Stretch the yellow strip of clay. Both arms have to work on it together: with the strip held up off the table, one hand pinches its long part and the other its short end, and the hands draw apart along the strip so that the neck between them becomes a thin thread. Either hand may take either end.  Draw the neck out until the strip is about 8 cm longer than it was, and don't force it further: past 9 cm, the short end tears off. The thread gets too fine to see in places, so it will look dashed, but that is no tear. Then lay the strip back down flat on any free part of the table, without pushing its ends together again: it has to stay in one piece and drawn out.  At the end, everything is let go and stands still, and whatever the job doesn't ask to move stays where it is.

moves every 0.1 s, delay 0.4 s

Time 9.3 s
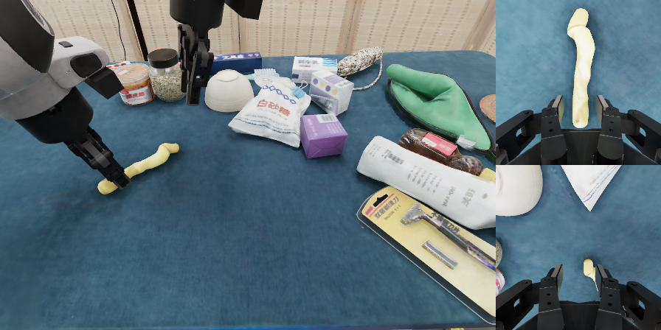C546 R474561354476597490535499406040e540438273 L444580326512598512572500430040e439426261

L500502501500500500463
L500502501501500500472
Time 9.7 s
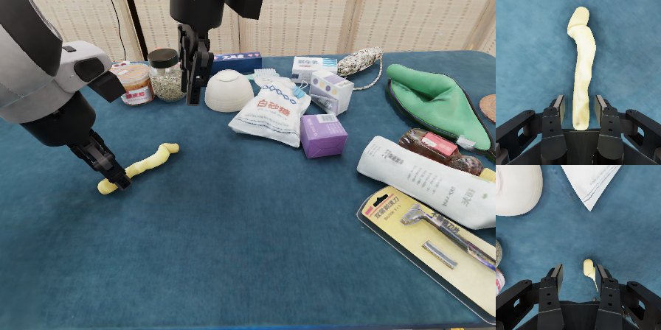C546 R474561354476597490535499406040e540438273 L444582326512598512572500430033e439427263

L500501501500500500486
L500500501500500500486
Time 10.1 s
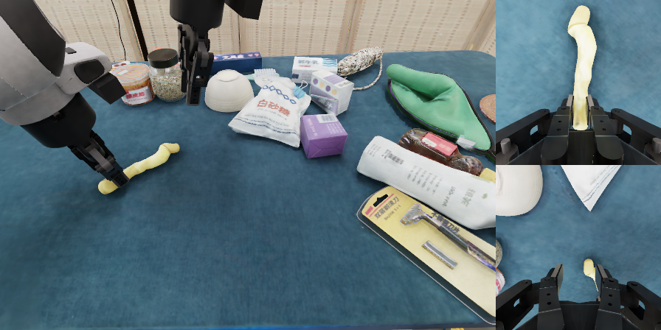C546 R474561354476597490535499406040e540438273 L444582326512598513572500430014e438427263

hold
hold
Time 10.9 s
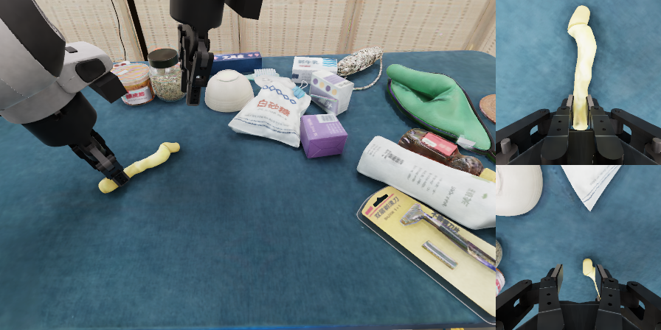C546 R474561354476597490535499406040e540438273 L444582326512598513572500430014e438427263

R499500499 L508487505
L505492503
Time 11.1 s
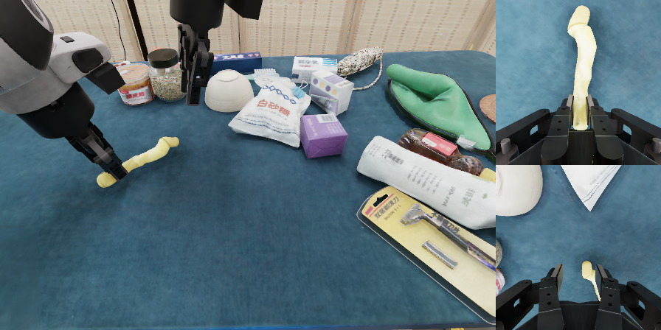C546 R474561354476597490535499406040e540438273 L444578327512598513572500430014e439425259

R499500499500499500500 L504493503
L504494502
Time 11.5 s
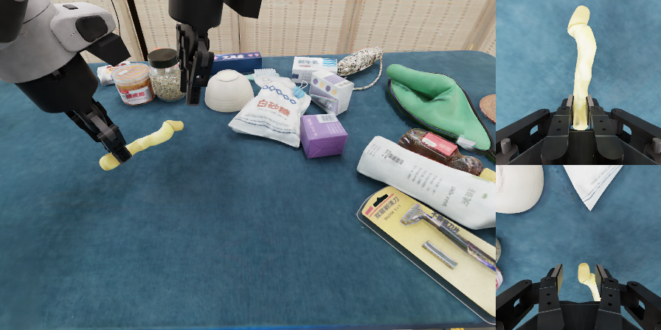C546 R473560354476597490538499407040e540438273 L447572330512598513572500431014e438423253

L504495502
R499499500500499500500 L504495502
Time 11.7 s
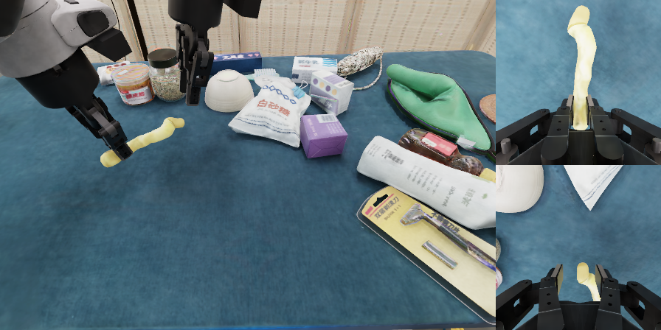C546 R473560354476597490538499408040e540438273 L448570330512598513572500431014e438422252

L504495503
R499500499500498500500 L504495503
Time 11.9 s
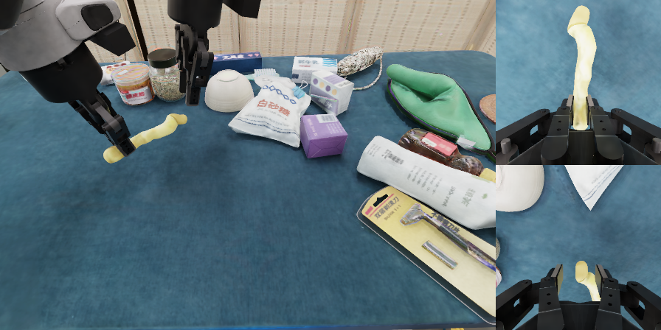C546 R473560354477597490539499408040e540438273 L449569331512598513573500431014e438422251

L502497501
L500499498
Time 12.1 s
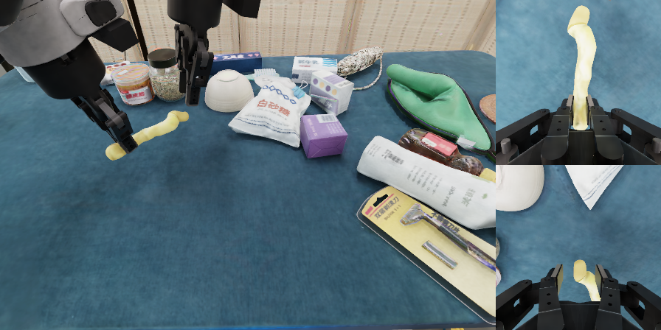C546 R473560354477597489539499408040e540438273 L450569332512598513573500432014e438422251

L500499498
L500499498
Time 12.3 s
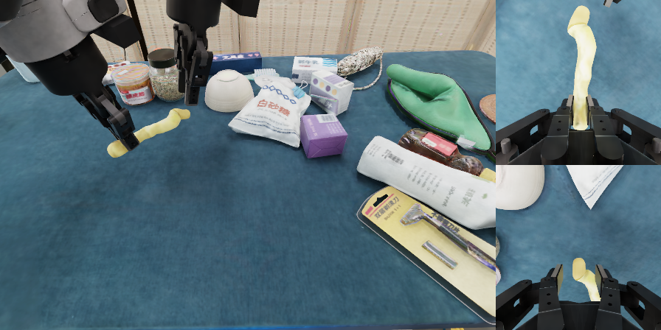C546 R473560353477597489540499408040e540438273 L451568333512598513573500432014e438422250

hold
hold
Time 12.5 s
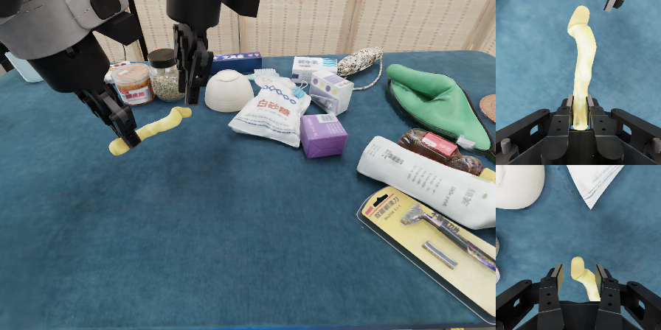C546 R473560353477597489540499409040e540438273 L451567333512598513573500432014e438422250

hold
hold
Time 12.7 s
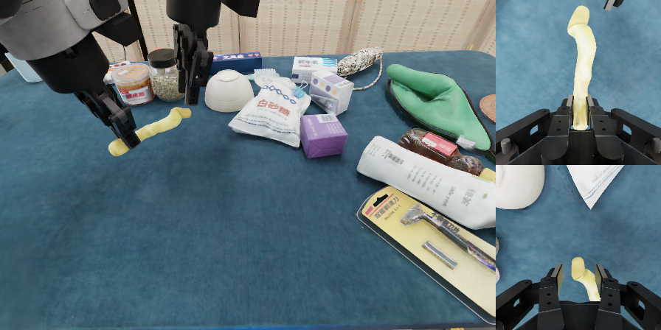C546 R473560353477597489541499409040e540438273 L451567333512598513573500432014e438422250

hold
hold
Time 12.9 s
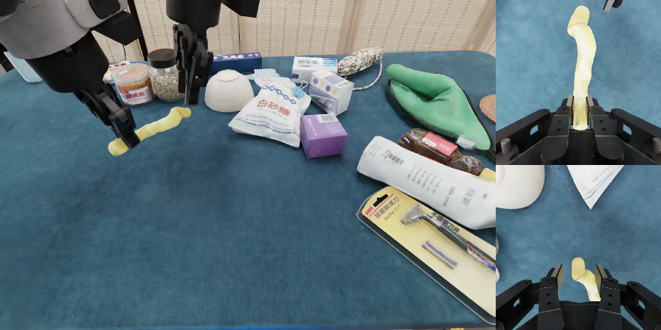C546 R473560353477597489541499409040e540438273 L451567333512598513573500432014e438422250

R502506501
R503512502
R501518501
R498519499
R496512499
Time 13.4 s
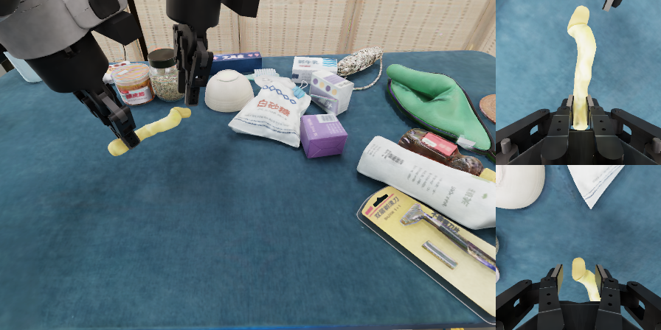C546 R473560353477597489541499409040e540439274 L451567333512598513573500432014e438422250

R498506499
R499502500
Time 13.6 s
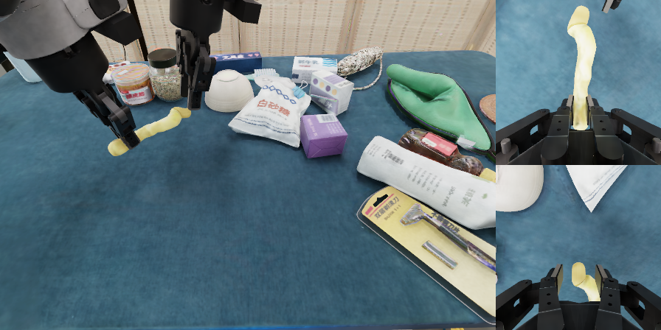C546 R474563354477597489541499409040e540440275 L451567333512598513573500432014e438422250

R500502500
R500502500500500500460
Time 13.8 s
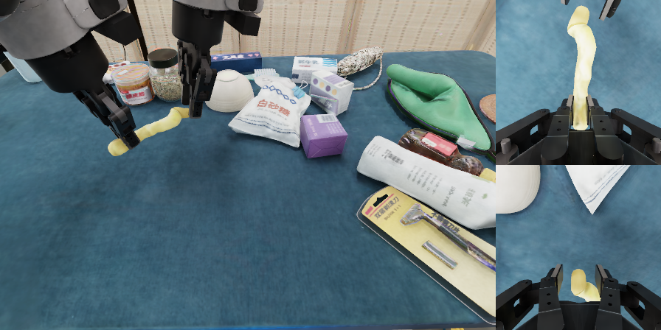C546 R473567353477597489541499409040e539441276 L451567333512598513573500432014e438422250

R500502500500500500460
R500501500500500500463
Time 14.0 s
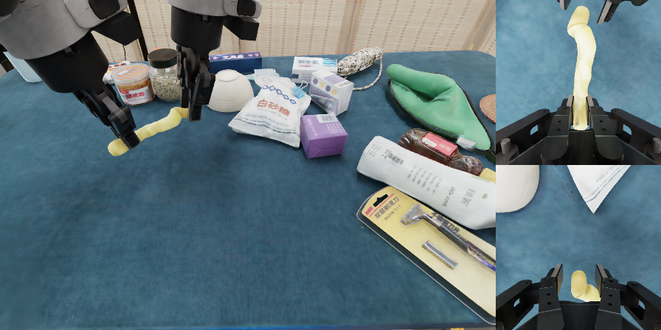C546 R473568353477597489541499409040e539442277 L451567333512598513573500432014e438422250

R500500500500500500473
R500500500500500500482
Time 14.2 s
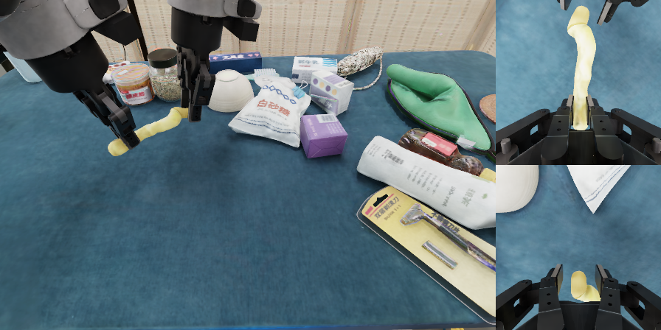C546 R473569353477597489541499409038e539442277 L451567333512598513573500432014e438422250

R500500499500500500488
R500500499500500500488
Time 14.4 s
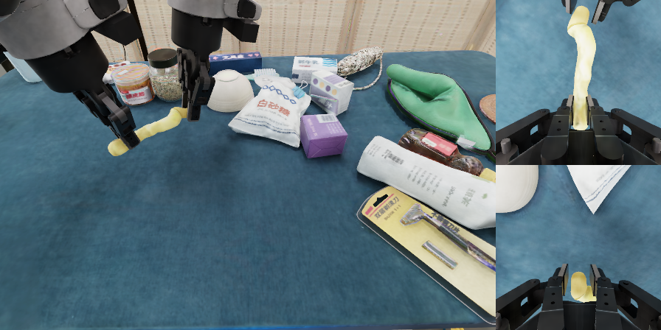C546 R473569353477597489541499409023e538442277 L451567333512598513573500432013e438422250

R500500499500500500488
R501500500 L499500499
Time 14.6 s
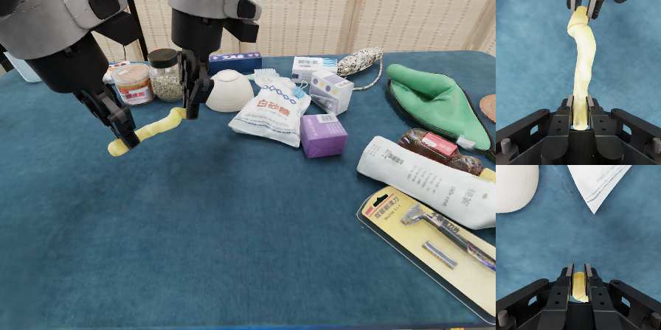C546 R473569353477597489541500409013e538442277 L451567333512599513573500432013e438422250

R502500502 L498500498
R504500504 L496500496
R506500507 L494500494
R507500509 L492500493
R507500509 L491500492
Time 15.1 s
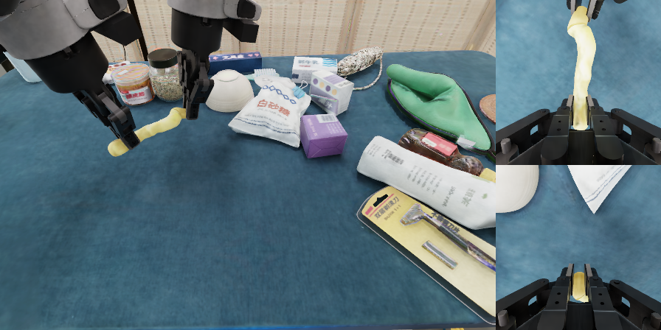C546 R473569353477597489541500409013e538442277 L451567332512599513573500432013e438422250

R507500509 L492501492
R507500508 L493501492
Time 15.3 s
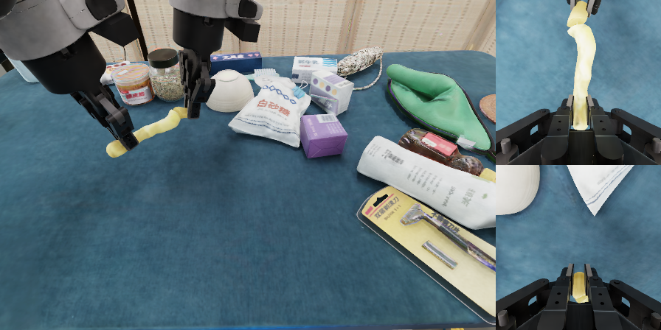C546 R473569354477597489541500409013e539442277 L451567332512598513573500432013e438422249

R505500506 L494501494
R504499506 L494500495
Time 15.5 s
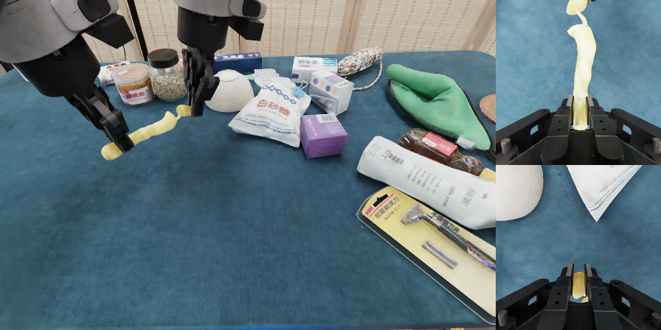C546 R475569356477597489541500409013e539443278 L449567330512598513573500432013e438421248

R504499506 L494500495
R505500506 L495501495
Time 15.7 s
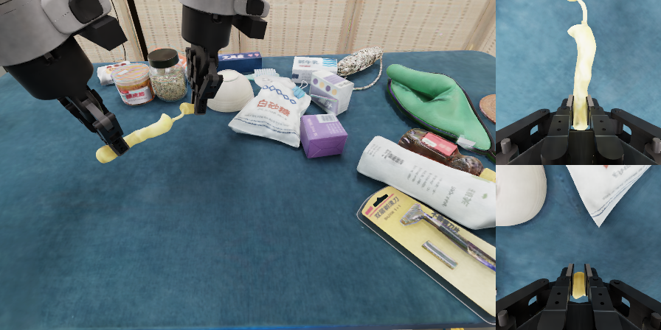C546 R476569357476597489541500409013e540443279 L448567329512598513573500432013e437421247

R504500505 L496501495
R503500504 L497501497
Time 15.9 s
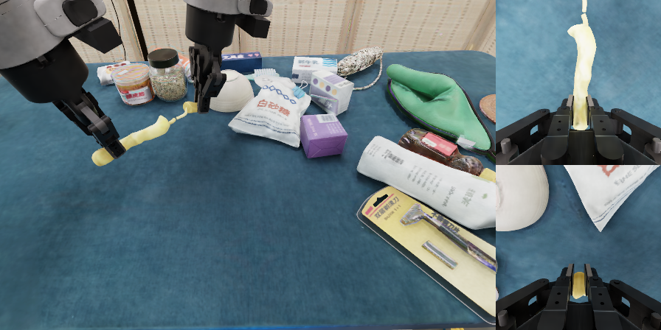C546 R477569358476597489541500409013e540443279 L447567327512598513573500432013e437421246

R502499503 L497500498
R502500503 L498501498
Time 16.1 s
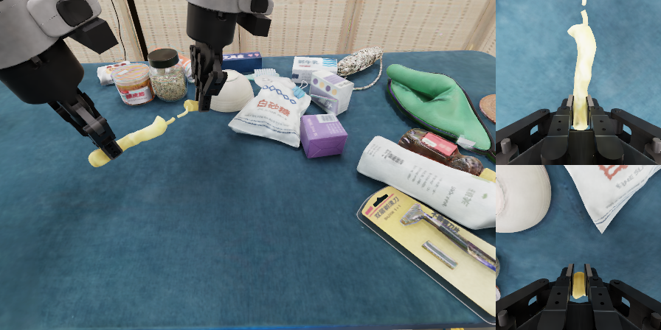C546 R478569359476597489541500409013e540444279 L446567327512598513573500432013e437421245

R501500502 L498501498
L498501499
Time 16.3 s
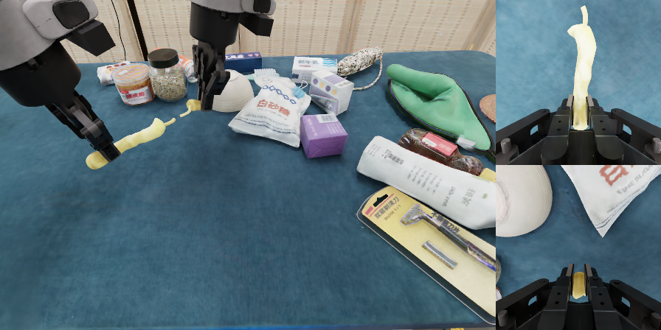C546 R478569360476597489541500409013e540444280 L446567326512598513573500432013e437421245

hold
hold
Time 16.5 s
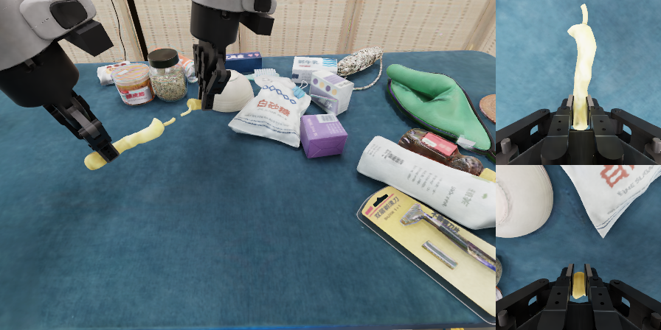C546 R479569360476597489541500409013e540444280 L445567325512598513573500432013e437420244

hold
hold
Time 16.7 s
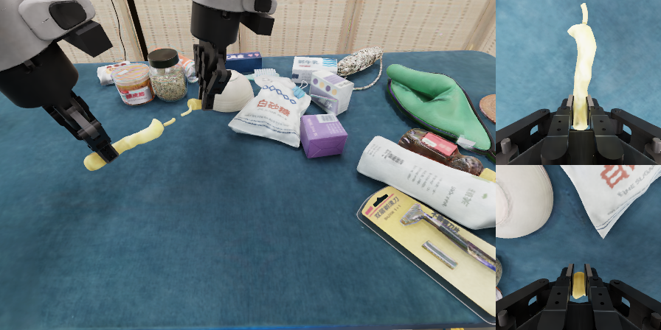C546 R479569360476597489541500409013e540444280 L445567325512598513573500432013e437420244

hold
hold
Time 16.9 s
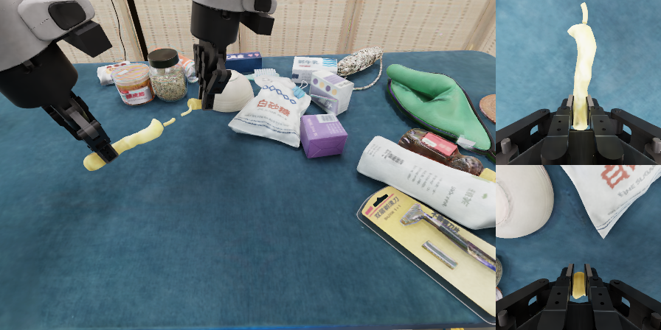C546 R479569360477597489541500409013e540444280 L445567325512598513573500432013e437420244

R500504500 L500505500
R500509500 L501511500501500499490
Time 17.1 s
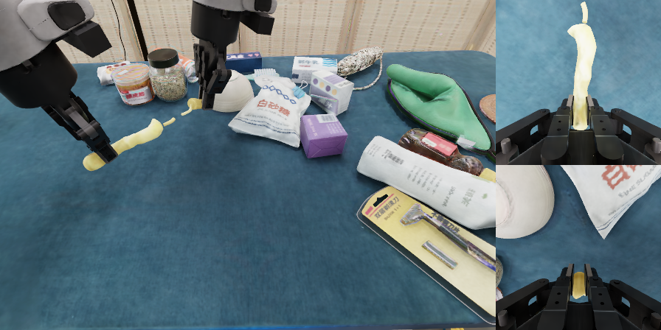C546 R479569361477597489541500409013e540444280 L445567325512598513573500432013e437420244

R500516501501500499490 L501519501
R500518501502500499490 L502521502502500499490
R500513501 L502514503
R499509500 L501511502
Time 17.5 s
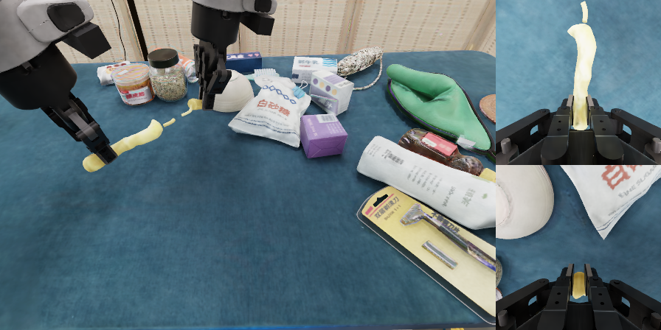C546 R479570361477597489541499409013e540445280 L445568325512598513573500432013e437421245

R500508500501500499490 L502509502
R499510500 L501512502501500499490
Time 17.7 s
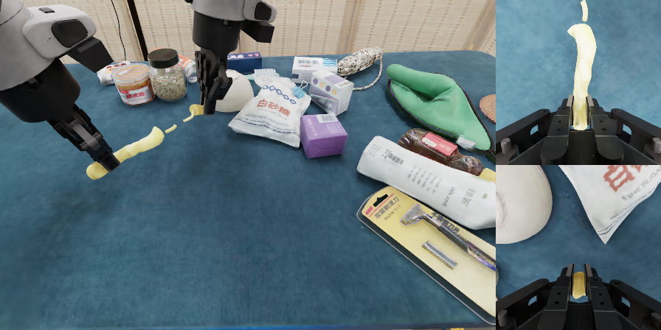C546 R479573361477597489541500409013e540446282 L444572325513598514573500432013e438422250

R499509500 L501510502
R499504500 L501505502
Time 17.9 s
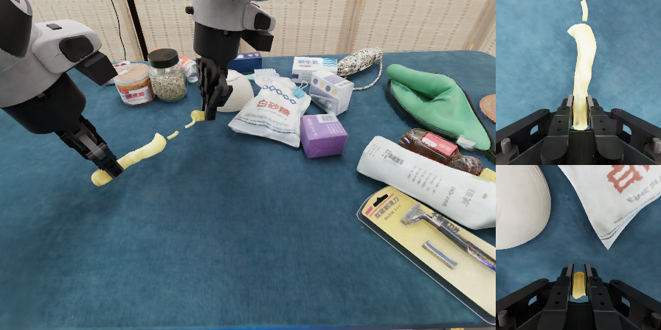C546 R479576361478597490541500409013e539447283 L445575325513598514573500432013e439423254

R500503500 L501504503
R499505500501500499490 L501506502
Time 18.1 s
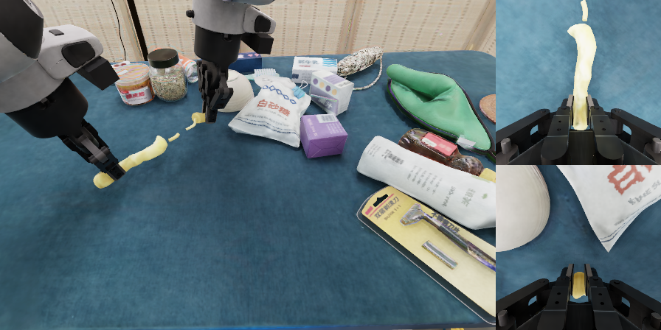C546 R479577361478597490541500409013e539448283 L445577325513598514573500432013e440424257

R499507500 L501508502
R499506500 L501506502
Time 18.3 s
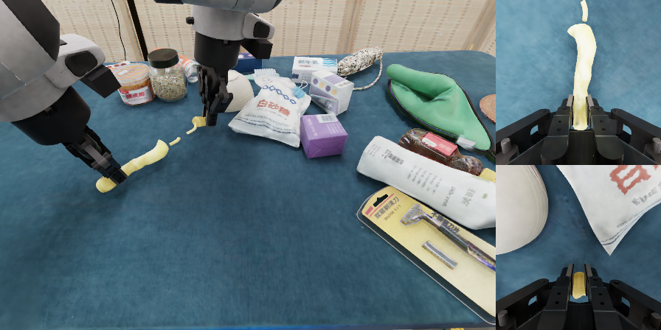C546 R479579361479597491541500409013e538449284 L445579325514598515573500432013e440425259

R500503500 L501504502501500499490
R500501501 L501502502
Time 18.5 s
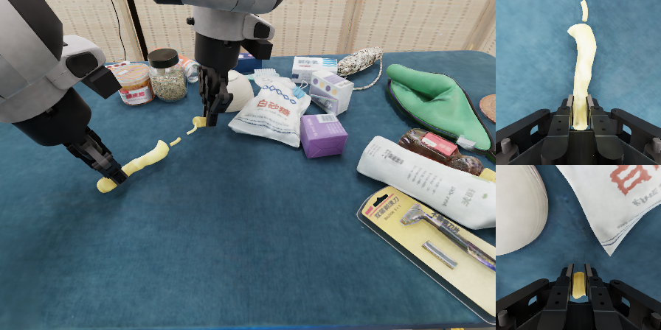C546 R479580361479597491541500409013e538449284 L445580325514598515573500432013e440426260

L501501502
L501500502
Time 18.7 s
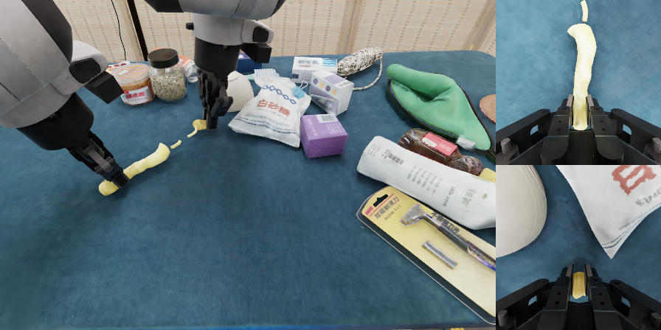C546 R479581361479597491541501409013e538450284 L445581325514598515573500432013e440427262

L501500502
L501500502
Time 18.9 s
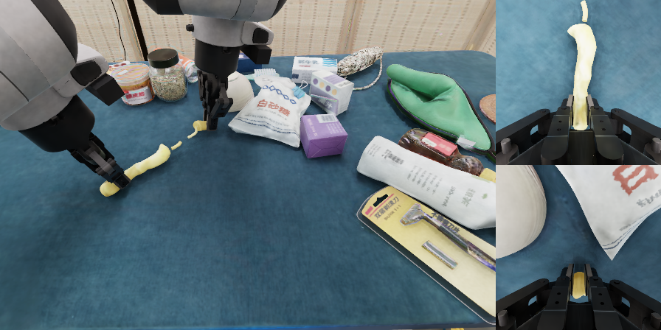C546 R479581361479597491541501409013e538450284 L445582325514598515573500432013e440427263

L501500502
hold
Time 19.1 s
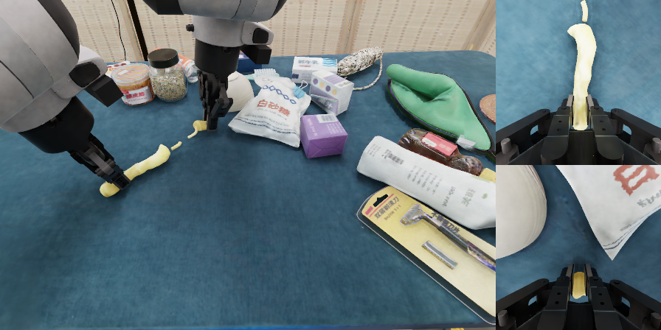C546 R479582361479597491541501409013e538450284 L445582325515598516573500432013e440427263

hold
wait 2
R500500500501500500528 L500499500500500500527
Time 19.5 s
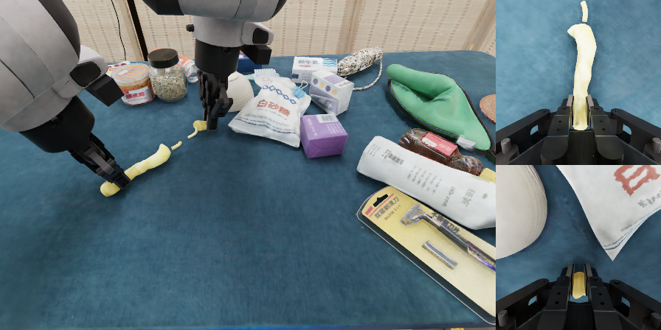C546 R479582361479597492541501409013e538450284 L445582325515598516573500432013e440427263

R500499500500500500528 L500499500500500500527
R500499499500500500527 L500499500500500500526
R500498500500500500518 L500499499500500500518
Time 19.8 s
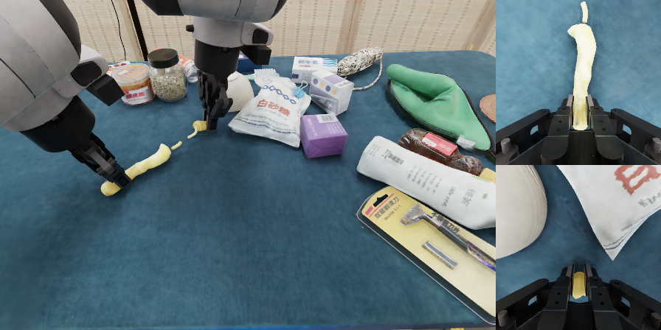C546 R479582361479597492541501409013e538450284 L445582325515598516573500432013e440427264

R500493500500500500509 L500494499500500500510
R500489500 L500489499
